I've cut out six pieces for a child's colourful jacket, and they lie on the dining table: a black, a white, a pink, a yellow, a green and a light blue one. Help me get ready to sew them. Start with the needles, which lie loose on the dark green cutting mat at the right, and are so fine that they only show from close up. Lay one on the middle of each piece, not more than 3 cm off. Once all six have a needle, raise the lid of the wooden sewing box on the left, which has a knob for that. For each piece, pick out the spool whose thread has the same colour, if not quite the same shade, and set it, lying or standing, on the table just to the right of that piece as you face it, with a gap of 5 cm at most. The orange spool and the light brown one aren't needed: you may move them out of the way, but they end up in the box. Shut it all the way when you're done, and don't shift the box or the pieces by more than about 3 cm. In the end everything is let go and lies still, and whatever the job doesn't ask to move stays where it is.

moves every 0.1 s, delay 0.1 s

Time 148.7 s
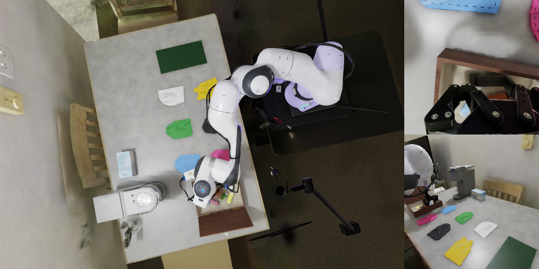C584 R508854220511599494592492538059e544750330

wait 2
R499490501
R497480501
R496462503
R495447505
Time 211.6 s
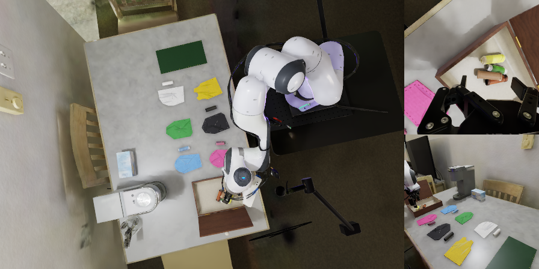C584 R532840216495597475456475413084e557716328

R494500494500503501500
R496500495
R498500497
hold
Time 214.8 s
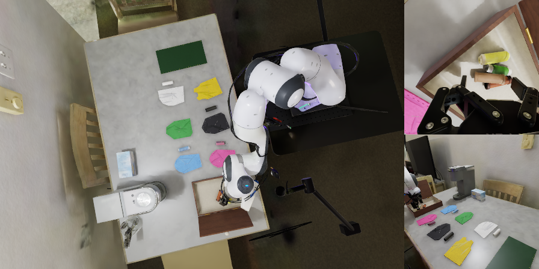C584 R528849213486597481455476414084e558720318

R499512490499500500489
R499512490499500500481
R499511491499500500489
R499508493499500500460
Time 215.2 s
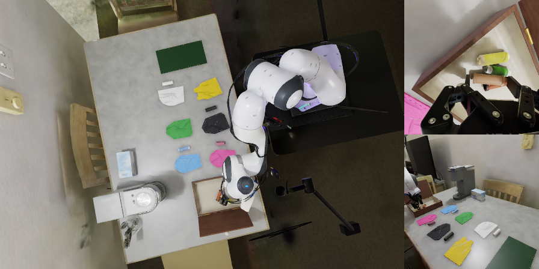C584 R528851212485597480455476414068e557721318

R499504496499500500460
R499501499499500500460
R500500500500500500460
R501500501500500500460
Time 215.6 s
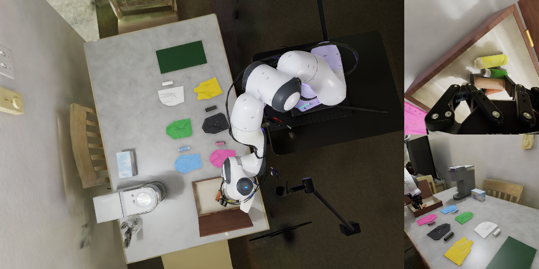C584 R528852210485597480455475414059e556723317

R501500501500500500460
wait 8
R502492503
R503484504
R502473506500498500490
R501463507500496500490
R488465503501484499490
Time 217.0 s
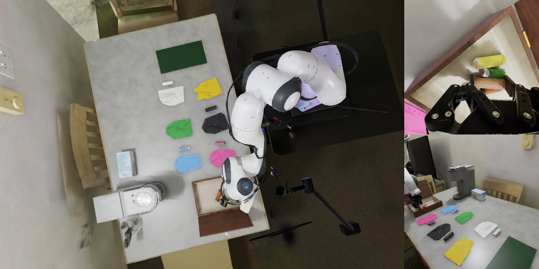C584 R528851210485597479455474414058e556723317

R475473499503473499490
R463484495503464500490
R456492487502459499490
R466508482500467497490
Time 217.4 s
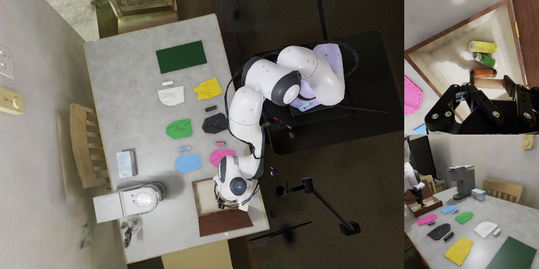C584 R519843209489597477484476404058e554725321

R477521481499477495490
R489526483499487495490
R496525485500493495490
R498517488500496497490
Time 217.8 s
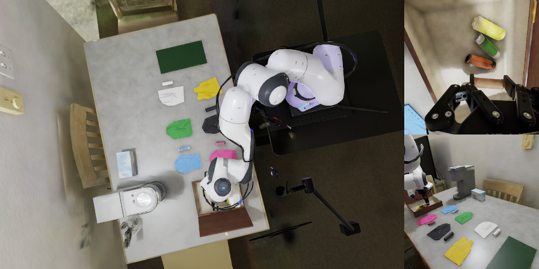C584 R513849206495597475499475403058e550734322

R497509491501497499490
R495502495501497500490
R495502498502497500490
R495502499502497500490
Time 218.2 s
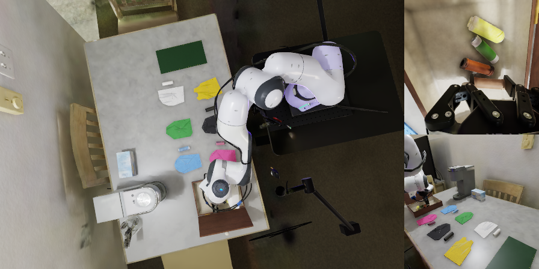C584 R514852203497596474500474404059e549738320

R495502500502497500490
R496502500502498500490
R496502501
R496502501
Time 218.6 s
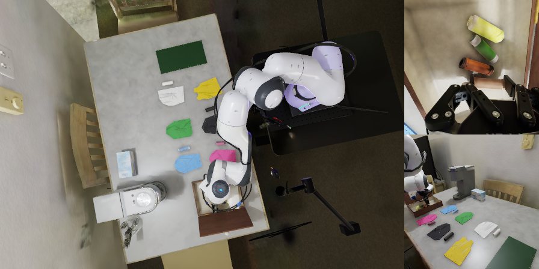C584 R514852203496597474501474403059e549739320

R496502501
R496501501
R497501502
R498501502
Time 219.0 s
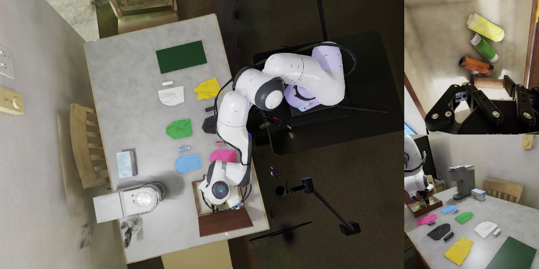C584 R513853202496597475501475403059e549739319

R498501502
R498501502
R498501502501499499514
R498501502501499499512
R498501502501499499512
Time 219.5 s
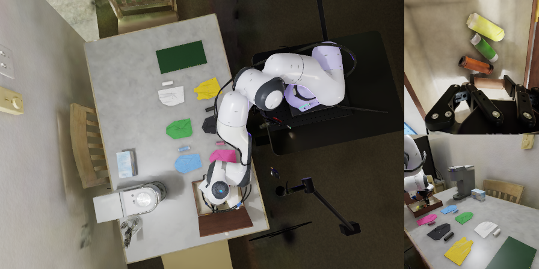C584 R513853202496597475502475403061e549739319

R498500501501499499507
R499498500
R500498500
R501497500
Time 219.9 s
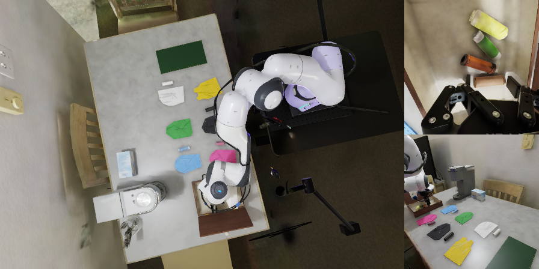C584 R512854203497597476502476403071e549740319

R502497499
R502497499
R502497499
R502498499
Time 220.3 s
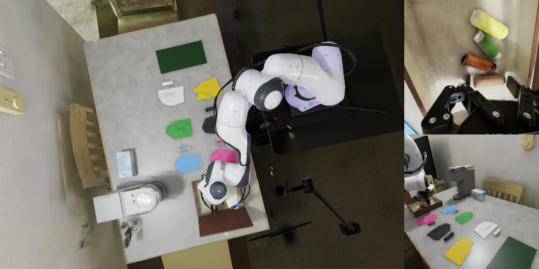C584 R512853203497597476502476403071e549740319

R501488503
R501478506
R501462511
R500449518
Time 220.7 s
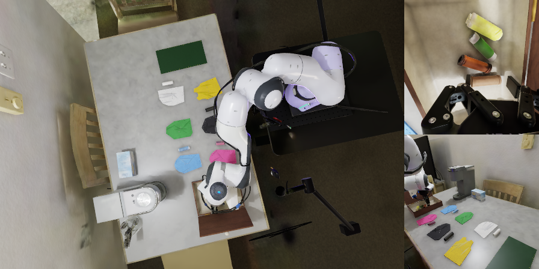C584 R513851202498597475502475403071e549739320

R510453522501505493500
R521463525502509486500
R535482523503516474505
R545497520504521465505
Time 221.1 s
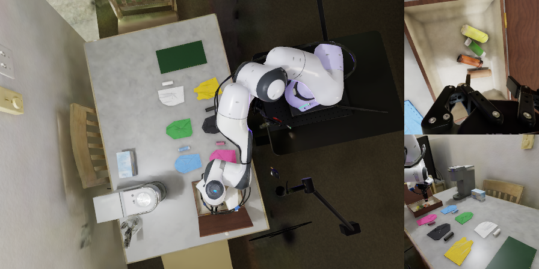C584 R515838204507596474493475403071e549734325

R546508514506523462507
R543514507506523463500
R532517500504517474500
R523519495502511485500
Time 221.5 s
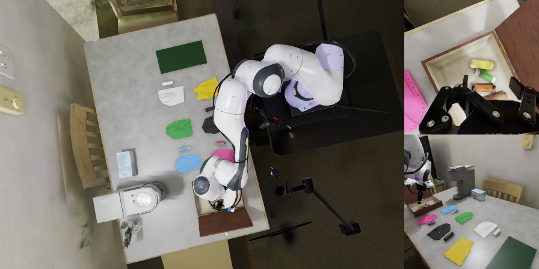C584 R529839209536590476469488406079e547737328

R513513496502507493500
R506506497502505497500
R500500498502505499500
R497498499502504500500
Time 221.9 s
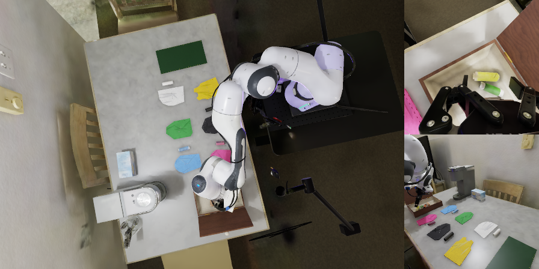C584 R534843208544586475463491407079e546743328

R496499500502504501500
R497500501502504501500
R497500501502503501500
R498500501
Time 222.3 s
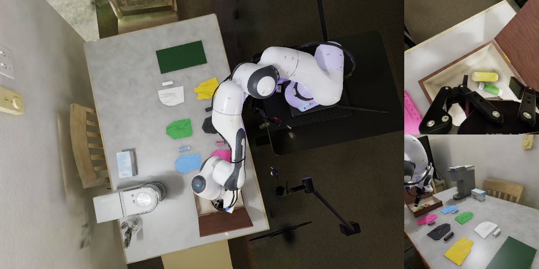C584 R534843207544586474461492408079e546743328

R498500501
R498501501
R498501501
R498500501
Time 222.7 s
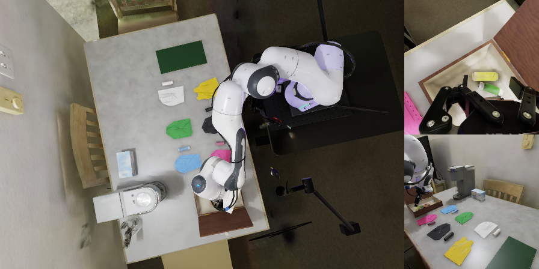C584 R534843207544586474460493409079e546743328

hold
hold
hold
R501505498
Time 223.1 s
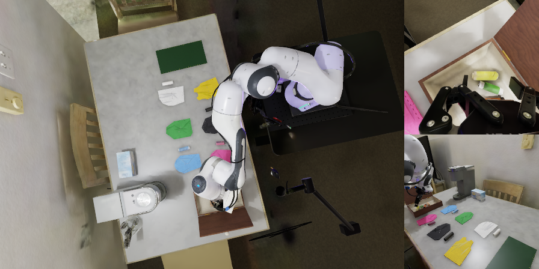C584 R533843207543587475460493409079e546743328

R503511496
R506517495
R508522494
R509524494
R509523494
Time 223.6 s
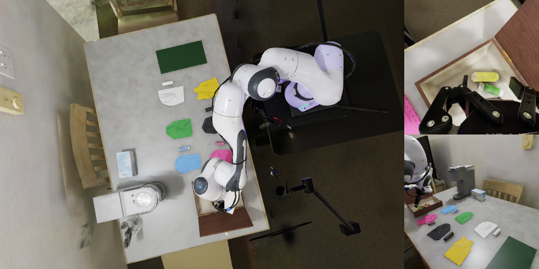C584 R534846206542587475461493408079e546743327

R508521494
R507518495
R506515496
R505513496
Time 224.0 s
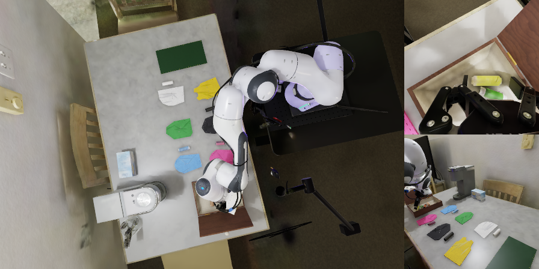C584 R536850205542588476461493408079e546745325

R504511497
R503510497
R503509497499501499493
R502508497499501499493
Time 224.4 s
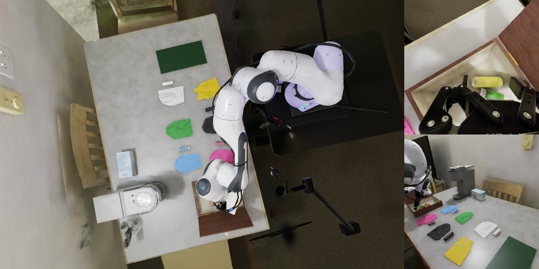C584 R537850205542588475461493408078e546746325

R503509497499500498488
R503509498499500498493
R503508498499500499460
R501506498499500499460
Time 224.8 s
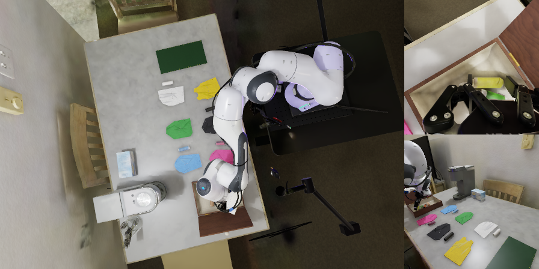C584 R537852205542587475460493409064e546746325

R499503498499500500460
R499502498499500500460
R499502498499500500460
R499502498499500500460
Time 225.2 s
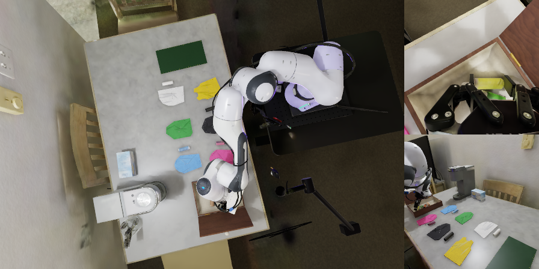C584 R538852205542587475460493409059e545747325

R499502499
R500502499
R500502499
R500502499
R500502499
R500502499
R500502499
R500502499
R500502499
R500502499
R500502499
R500502499
R495493502
R491484504
R483468511
R478453517
R476450540503501500490
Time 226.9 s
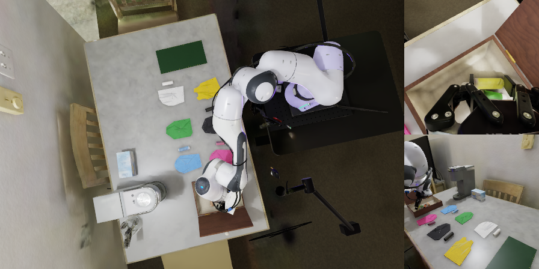C584 R535850204541587473459491409059e545746326

R477453560506502501490
R484466578508505502490
R492477589509506503490
R499485594510508503490
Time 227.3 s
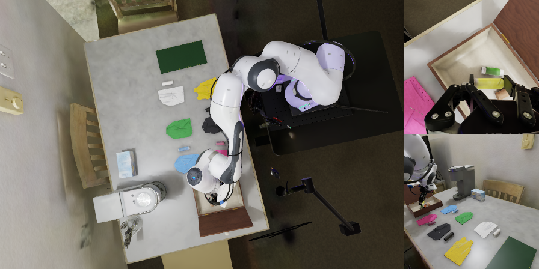C584 R524840216538588473455492411059e546739336

R501489594511509504490
R501490592510510505490
R501490590510510506490
R500491590510510506490
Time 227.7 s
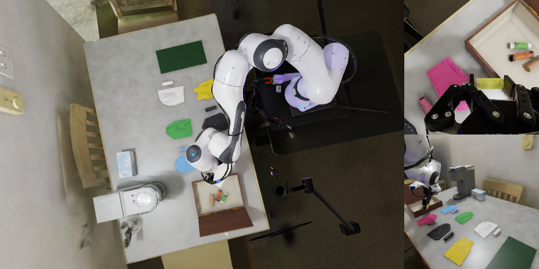C584 R520839241533591476446497416059e550729352

R500491590511510507490
R500491590511510507490
R500491589510510507490
R500492588510510507490
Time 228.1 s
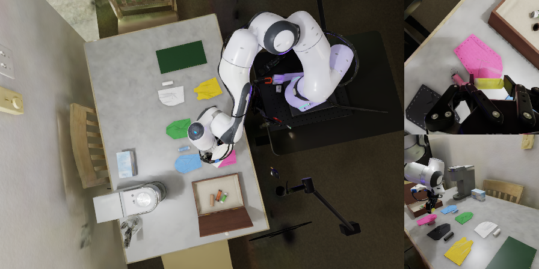C584 R516839265526594478438499422059e558720365

R500493588510510507490e549453519
R500493588510510507490e549455514
R500493587510510507490
R500493588510509507490
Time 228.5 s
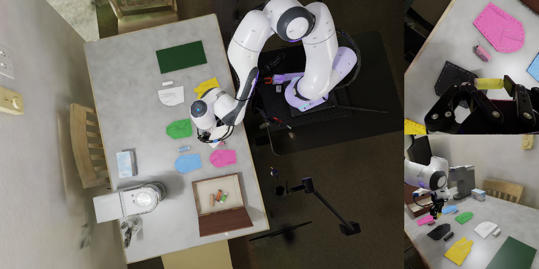C584 R512838288518596481428500430059e569712373

R500494587509509507490
R500494587509508507490
R501495586509508507490
R501495585508508507490
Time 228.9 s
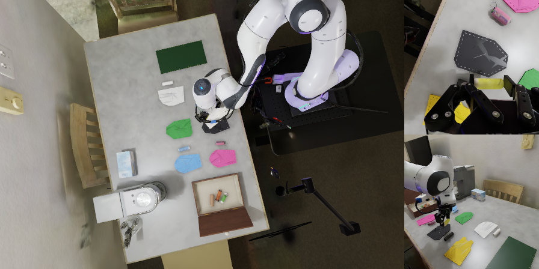C584 R507838312510598485420499440059e579705378

R501496584508508506490
R500497585508508506490
R500498584508508506490
R500499583507509506490
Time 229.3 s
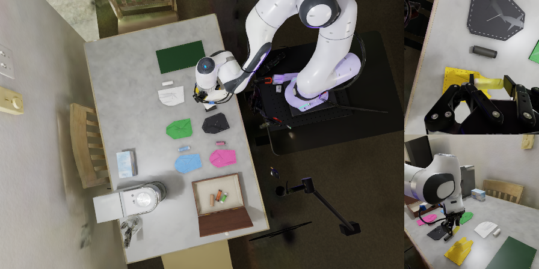C584 R503837336501599489414495449059e588701381

R500500582507509506490
R501513574506508505490
R501525565505506504490
R502535542504503502490
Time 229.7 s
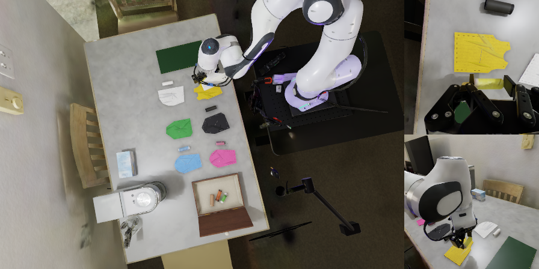C584 R501840360493600494409491458059e592701384

R502542519
R501538502
R500531495
R499518496
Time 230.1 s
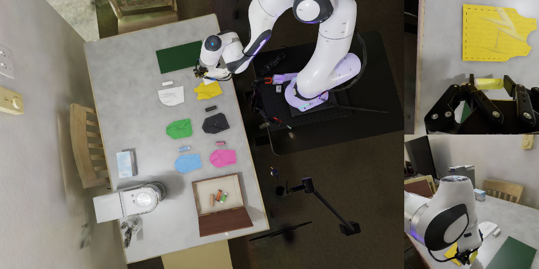C584 R502852368492600496409491459059e588706388

R499508499
R500502501
hold
R502500502
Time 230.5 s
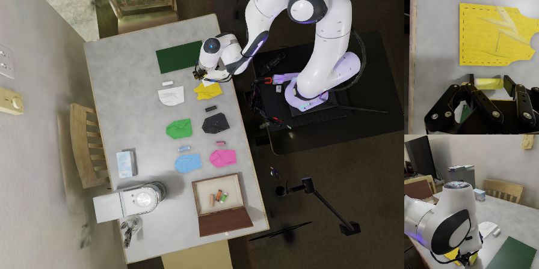C584 R501854367492600496409491459059e585708389

R502501501
R503501501
R502501501
R502500500
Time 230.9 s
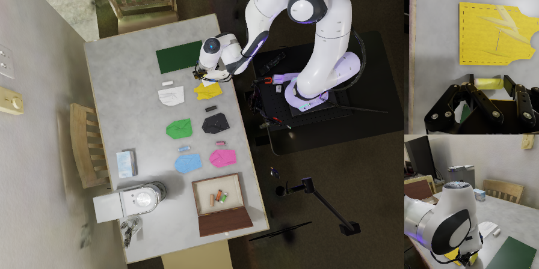C584 R501854367492600496409491460059e585708389

R502500500
hold
R502500500
R502500500
R502500501
R502500501
R502500501
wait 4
R501499500500500500514
R501499500500500500514
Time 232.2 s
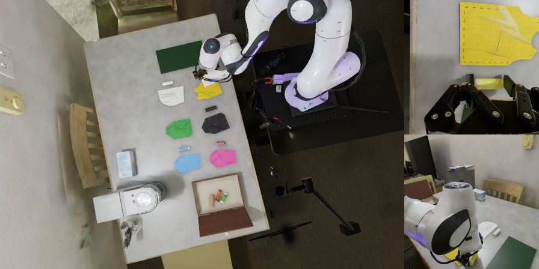C584 R501854367492600496409491460059e585708389

R501499500500500500514
R501499500500500500508
hold
hold
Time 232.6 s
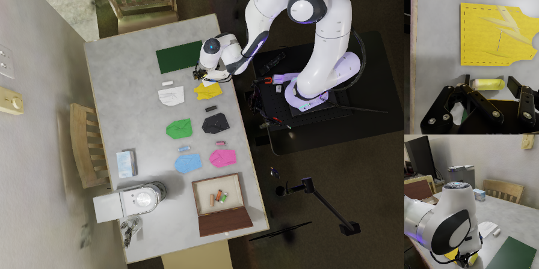C584 R501854367492600496409492460073e586708388

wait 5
R500487500
R500476500
R501458492
R504445485
R509450464499495496500
